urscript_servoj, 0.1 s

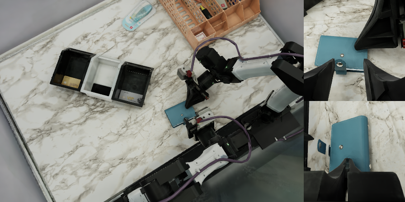R joints 25 95 32 8 -62 -20, 194 -59 40, -10 92 -37, 87 -10 -49, 0. L joints -92 108 64 -42 -71 -89, 139 -35 81, 94 -6 -33, -5 -100 5, 45. Camera 49 195 1062, 22 -14 -97, -53 -85 0
servoj([0.4308, 1.6547, 0.5521, 0.1463, -1.0805, -0.3546]) # right
rq_move(255) # right
servoj([-1.6111, 1.8876, 1.1229, -0.7357, -1.2319, -1.5526]) # left
rq_move(123) # left

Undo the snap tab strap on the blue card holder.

servoj([0.4305, 1.6648, 0.5483, 0.1026, -1.0547, -0.3673]) # right
servoj([-1.6127, 1.8971, 1.1017, -0.7730, -1.1307, -1.5479]) # left
rq_move(122) # left
